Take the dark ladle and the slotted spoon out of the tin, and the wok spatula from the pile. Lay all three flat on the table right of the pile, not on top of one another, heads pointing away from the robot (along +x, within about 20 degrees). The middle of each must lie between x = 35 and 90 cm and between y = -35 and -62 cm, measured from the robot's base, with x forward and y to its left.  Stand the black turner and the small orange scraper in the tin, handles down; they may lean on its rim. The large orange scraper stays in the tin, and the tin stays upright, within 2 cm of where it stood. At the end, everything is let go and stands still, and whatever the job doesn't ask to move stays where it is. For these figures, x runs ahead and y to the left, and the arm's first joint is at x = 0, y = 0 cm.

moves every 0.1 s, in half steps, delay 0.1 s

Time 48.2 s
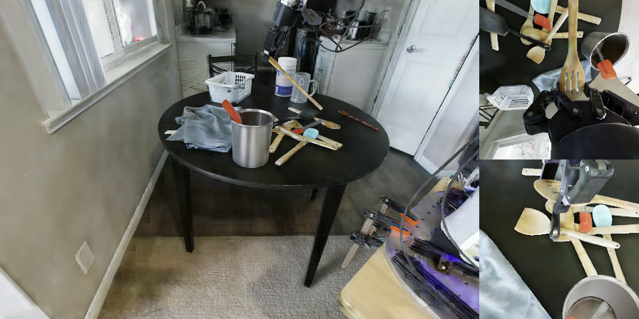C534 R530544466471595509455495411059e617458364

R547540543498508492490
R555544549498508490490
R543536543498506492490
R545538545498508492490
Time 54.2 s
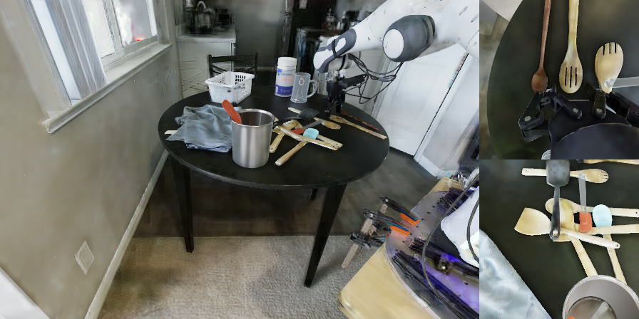C534 R621615520516598490419507441076e622512412

hold
R498496498
R498496498
R498498496
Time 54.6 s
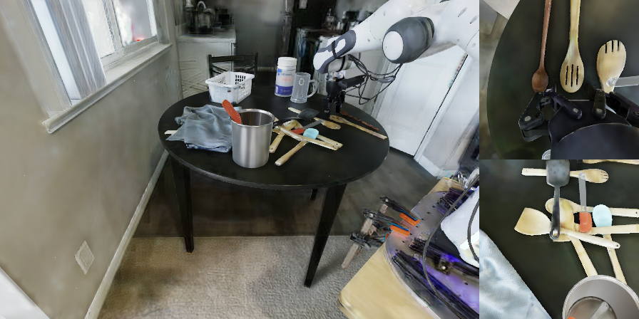C534 R620615520515598490419507442076e622513412

R498498496
R498498496
R498498496
R498498496
R500498496
R500498496
R500498496
R500498496
R500498496
R502498496
R502498496
R502498496
R502498496
R502498496
R500498496
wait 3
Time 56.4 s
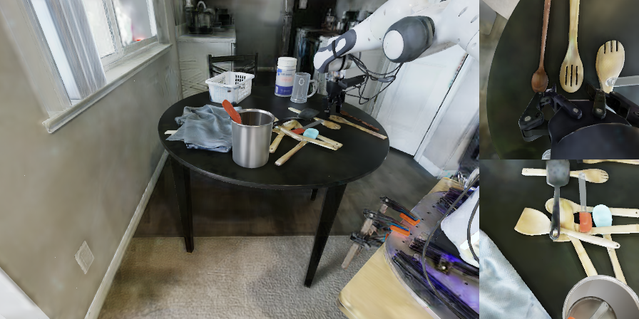C534 R621615520515598490419507442076e622513412

hold
hold
hold
hold
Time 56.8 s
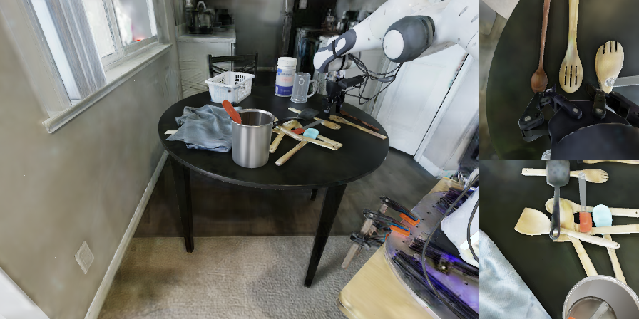C534 R620615520515598490419507442076e622512412

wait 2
R500470502
R500438502
R494404498502502500500
R492382490502506498500
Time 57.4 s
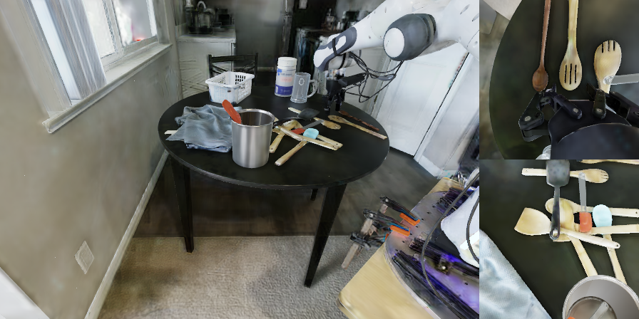C534 R619609521514599491419507442076e622509411

R481400472506522498476
R473428459510534496476
R467464445514544496480
R463488443518548496490
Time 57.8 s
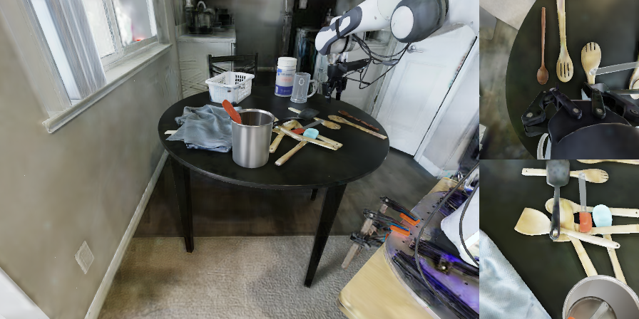C534 R615596518513599494412509453053e619498406

R465500443520550497500
R465500443522552499500
R467496445524552499500
R467492447524552501500
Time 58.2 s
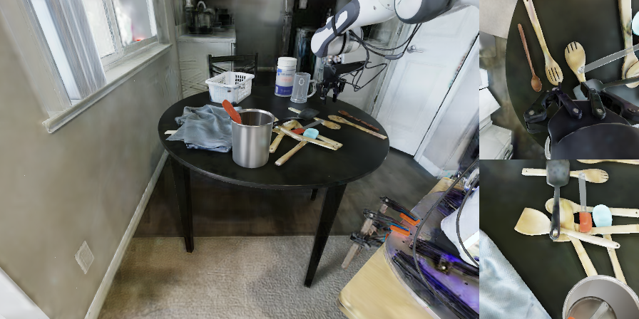C534 R609596512514599500404513475052e614490400

R465488449524552501500
R463488449524552501500
R463488453524552501500
R461488455524552501500
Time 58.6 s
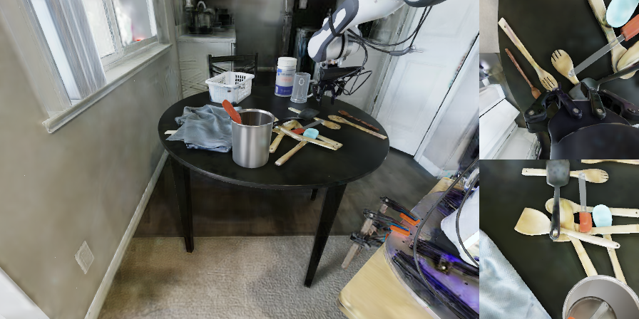C534 R601596503515599507401515506052e608482391

R461488457526550499500
R461488459526550499500
R461486461526550499500
R461486463526550499500
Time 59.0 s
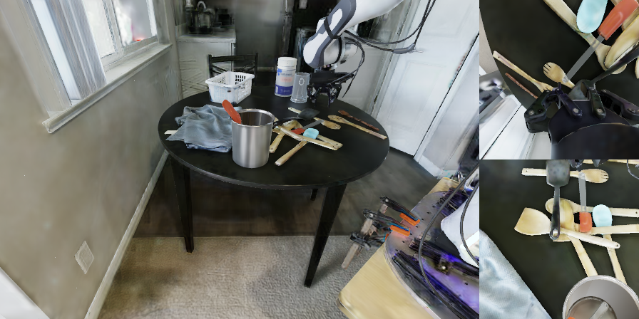C534 R596595497517598513405513530052e603478383

R463484465526550497500
R463482467526548497500
R461482469528548497500
R459482473528546497500
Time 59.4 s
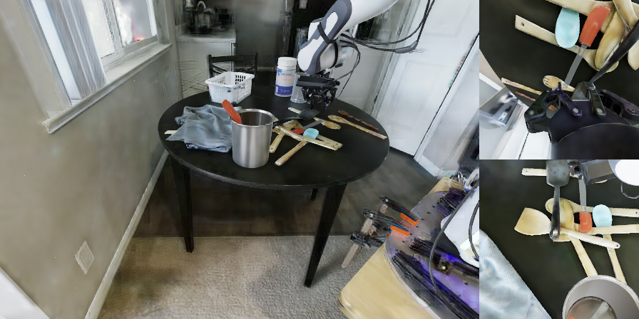C534 R588595488522596518419508558052e597476374

R472482487522532497500
R482498498516520498500
R492510512512512496500
R498518518512508496500
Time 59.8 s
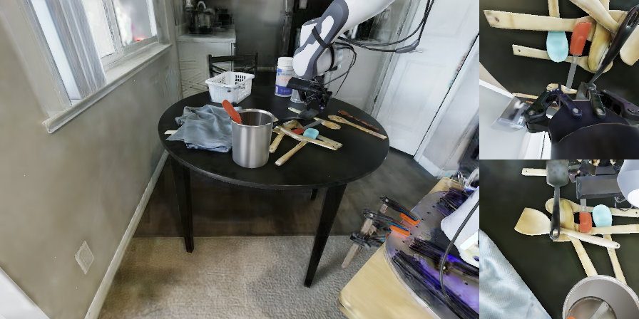C534 R584595483525595521428504569052e593476369

R497520522512506496500
R491518522510504496500
R487518522510502496500
R483516524510502496500
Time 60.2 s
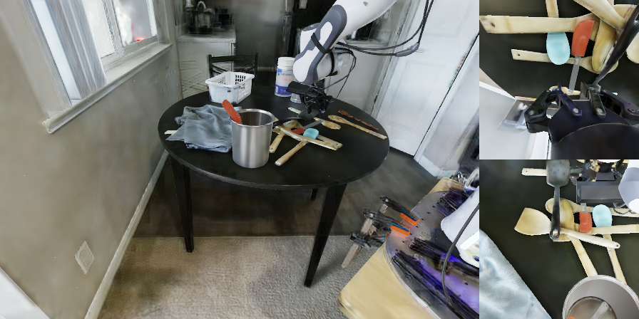C534 R586599482527594521432503573052e591477369

R483516524508502498500
R483516522508502498500
R483510524508500498500
R483504526508498500500
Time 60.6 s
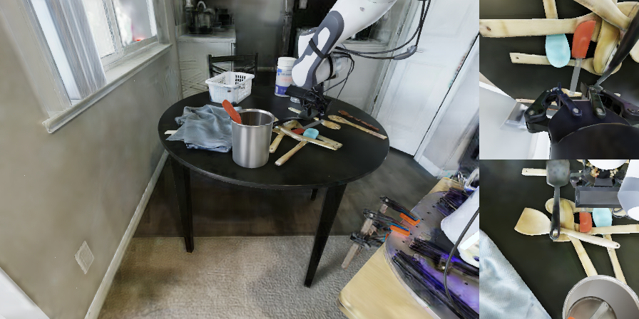C534 R586601481528594521433503575052e590478369

R483502526506498500500
R483500526506498500500
R483500524506498500500
R483500524506498500500
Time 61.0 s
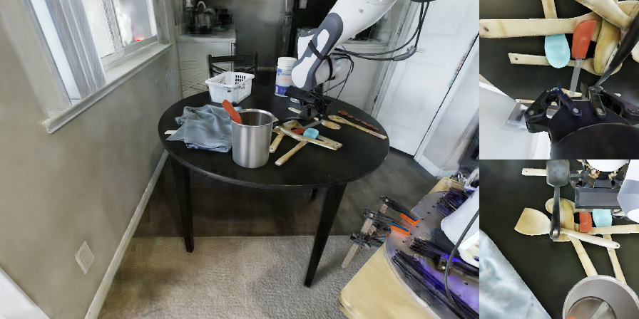C534 R585601482528593522434502575052e590479369

R485500522
R486500518
R490500514
R496500510
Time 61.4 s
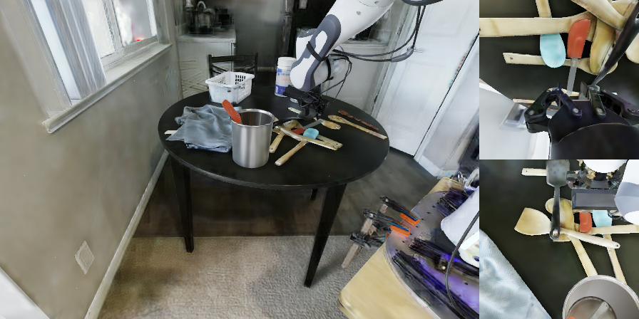C534 R584601484528593524433501574052e589480369

R500500504
hold
R504498500
hold
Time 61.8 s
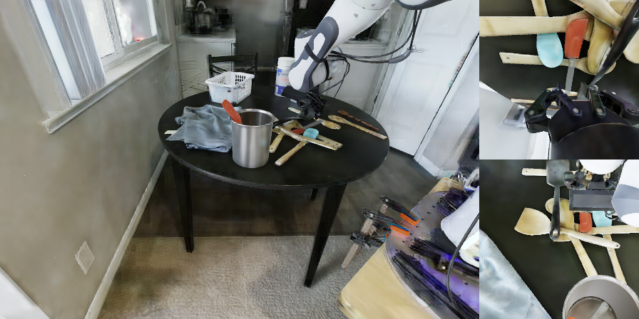C534 R583602485528593525433500574052e588481370

hold
hold
R498498496
R498498496
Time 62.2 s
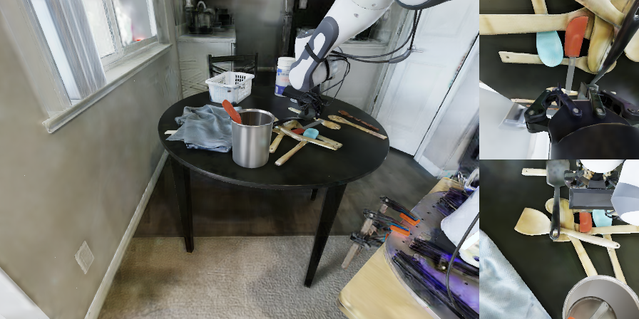C534 R583602485528593525433500574052e588481370

R498498496
R500500496
R500498496
R500498496
R500498496
R500498496
R500498496
R502520504
R504540508
R504540512
R506546518
R505546522
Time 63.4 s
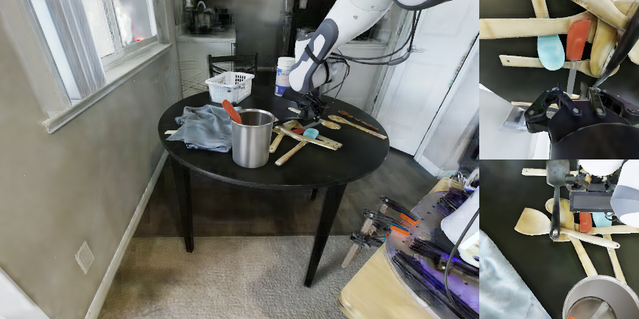C534 R583605484527593523434501575052e589482372

R503548524504496498500
R501542524504496498500
R501538522504496498500
R501532520506496498500
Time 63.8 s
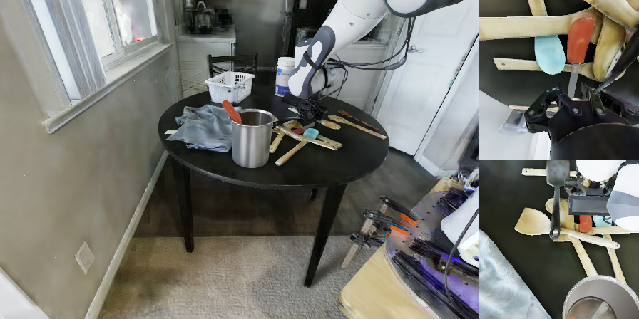C534 R584610484527594522434502575052e588484374

R498528518506494498500
R496526514506496498500
R494524512504496498500
R494522510504496498500
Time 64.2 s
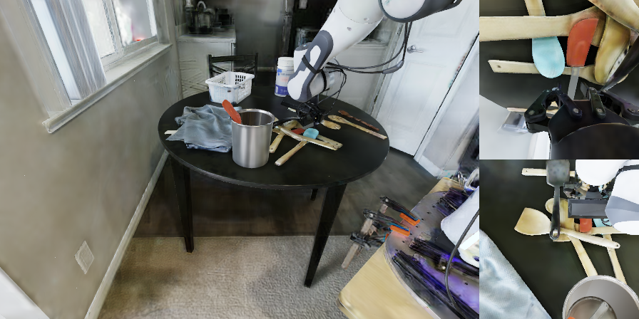C534 R583612484527594522434502575052e587486375

R494520510504496498488
R496518510506498498488
R498516512506498498491
R500514514506498498500
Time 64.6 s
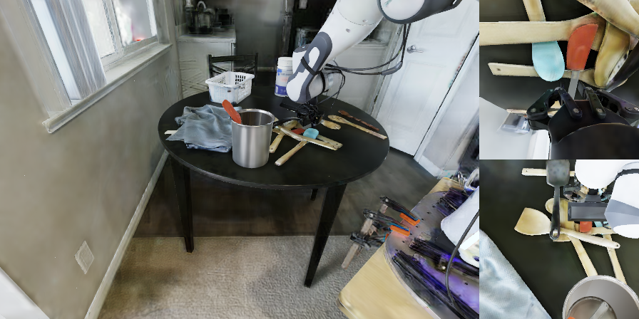C534 R582614484527594522433502574040e587487375

R500514514506498498500
R500512514506498498500
R500512514506498498500
R500512512
R502508510
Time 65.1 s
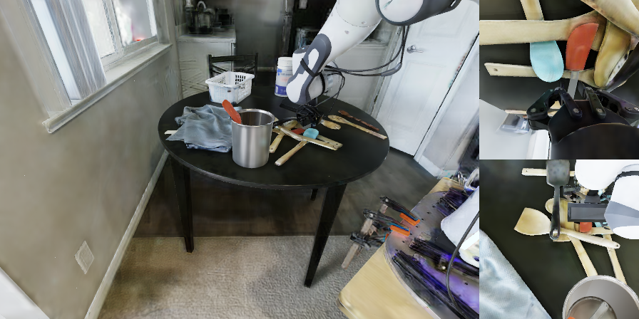C534 R582615485527593524433501574040e586488375

R502504506
hold
R500496500
R502496500
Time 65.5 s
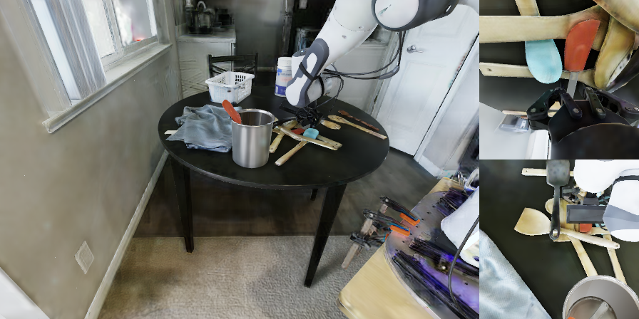C534 R582616485528593525432501574040e585489375

R502496498
R502498498
hold
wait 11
R502498498498500500460
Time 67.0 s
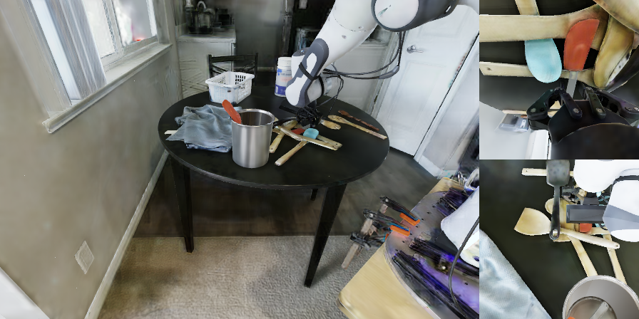C534 R582615486528593525432500574040e585489375

R502498498498500500460
R502498498500500500464
R502498498500500500474
R500498498500500500481
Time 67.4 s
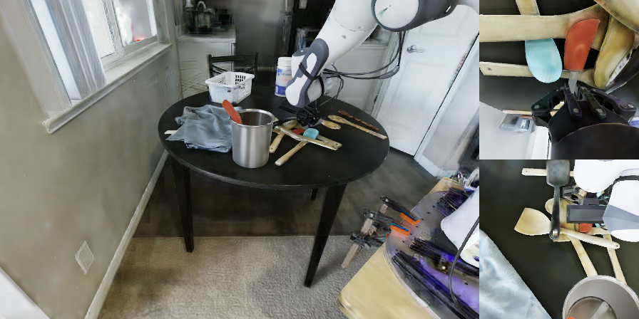C534 R582615486528593525432501574019e585489375

R500498498500500500482
R500498498500500500482
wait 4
R500482498
R500464498
R500446498
R498434496
R500414496
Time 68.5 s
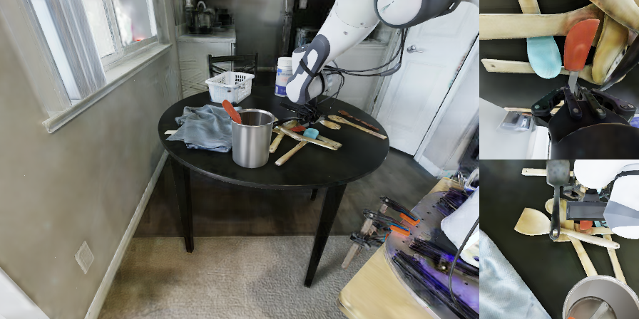C534 R582610486528593525433500574019e586486373

R500398496
R502382496
R500372494
R500406494
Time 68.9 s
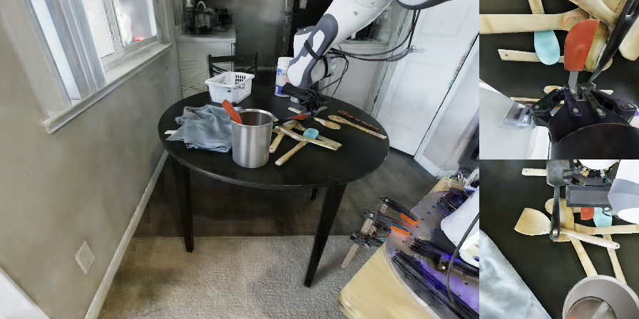C534 R582595486528593525433500574019e589479369

R500444492
R502480494
R502498498
hold
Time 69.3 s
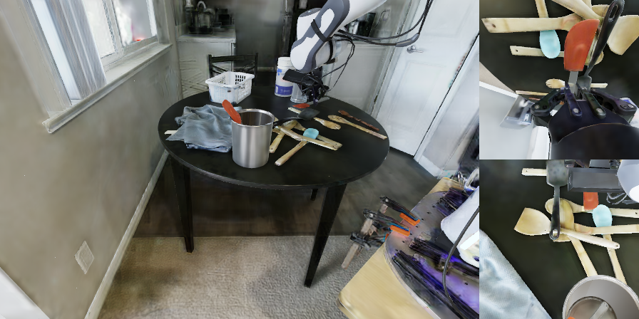C534 R582588485527593524433500575019e593474367

R498498504
R498496506
R498498506
R498498506
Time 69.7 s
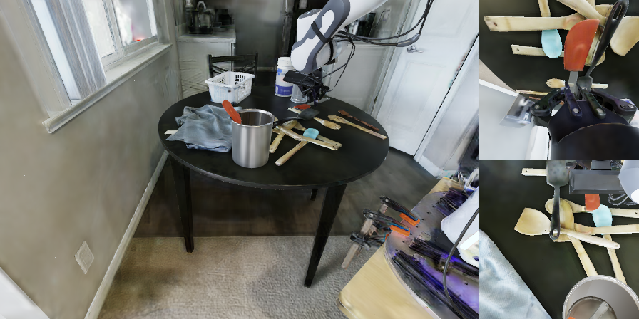C534 R583588485528593524432501574019e593474367

R498498506
R496498506
R496498506
R496498506
R496498506
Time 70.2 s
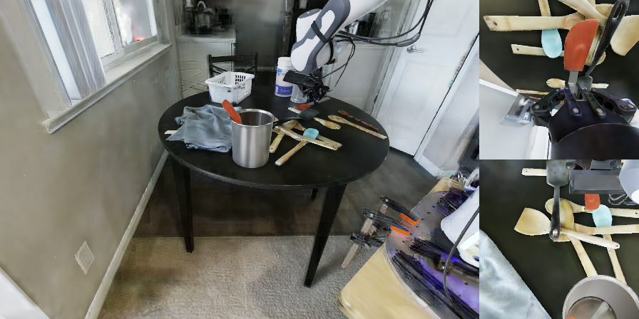C534 R583588485528593525432501574019e593474367

R498500504
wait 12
R482488480492500506490
R461474461486498512490
R461470459486498512490
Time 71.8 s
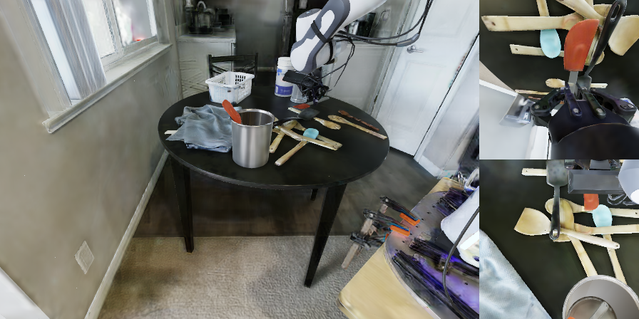C534 R581588485527593525432500573019e593474366

R451458441480498516490
R446452429476498519490
R440446417473498521490
R452456429474498519490
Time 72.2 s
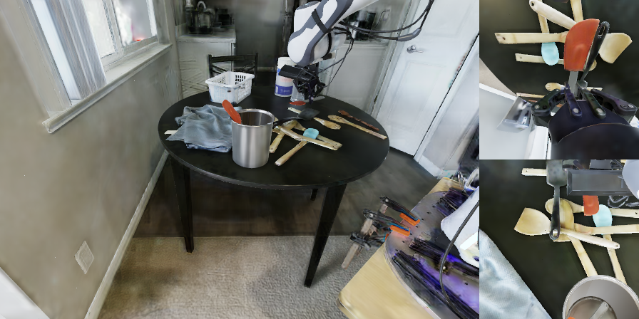C534 R574583479522596520432500573019e596470365

R450454425474496519490
R448454421473496521490
R440452415471494523490
R452460427474494519490
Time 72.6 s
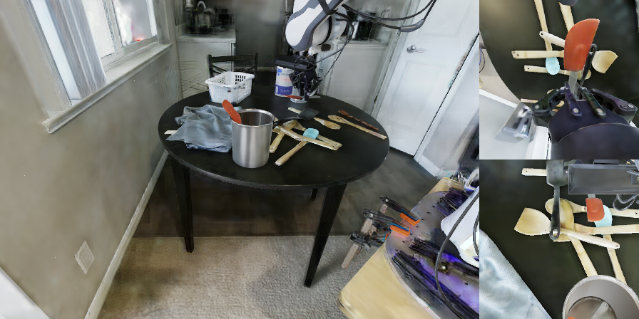C534 R566577471514598511431501573019e601466363

R452458427474494519490
R450456423473494521490
R442452417471494523490
R454458431474494519490
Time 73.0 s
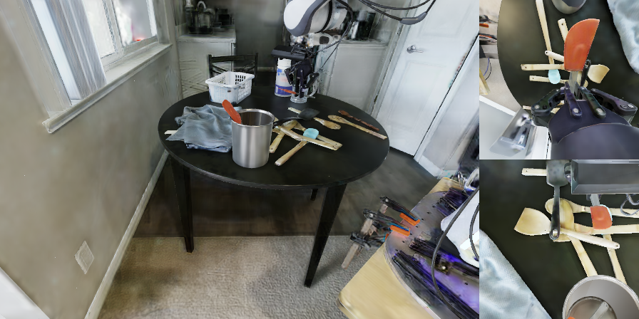C534 R558572464506600503430502572019e605463362

R452456429474494519490
R448456423475492521490
R440454415473492523490
R452460429476494519490
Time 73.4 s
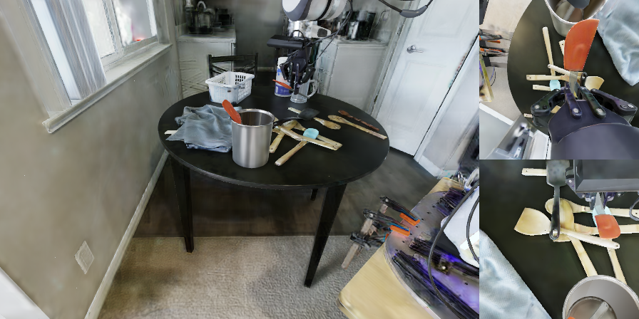C534 R552567457500600496429503571019e607461361

R452458427474494519490
R450458425472492519490
R442454417471492523490
R454462431476492519490
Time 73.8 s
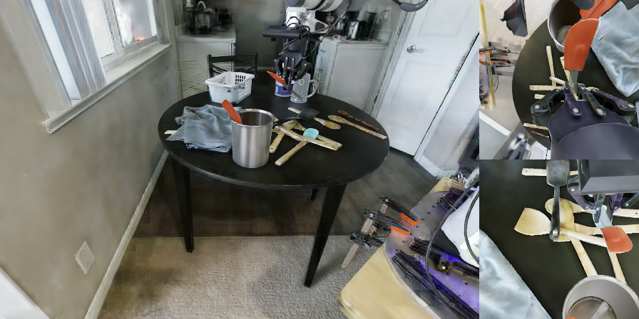C534 R543562448491599486428504569019e609460360

R452460429474492519490
R448458423473492521490
R440454417471492523490
R454460431476494519490
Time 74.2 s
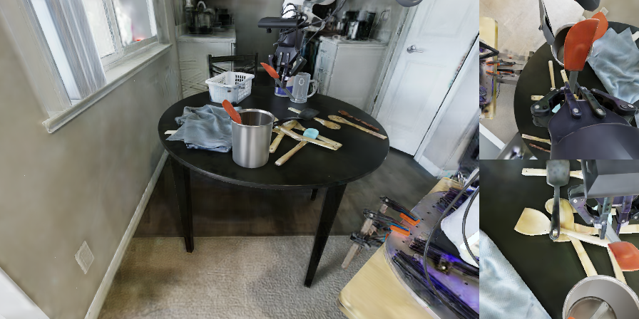C534 R537558441485596478427504568019e610459359

R452460429476494519490
R448458425475494521490
R440456415471492525490
R454462431477492521490
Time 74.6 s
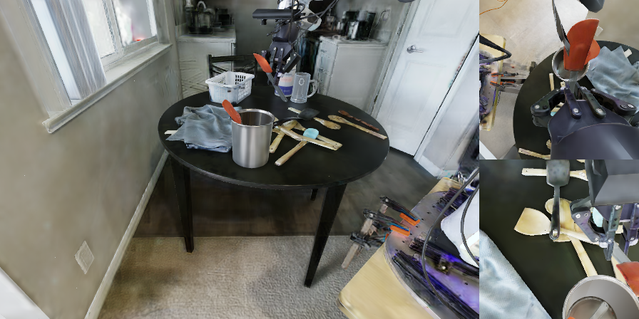C534 R529553433478593469426504567019e611459359

R452462431475492521490
R448460427475492521490
R440458417471492523490
R454464433476492519490
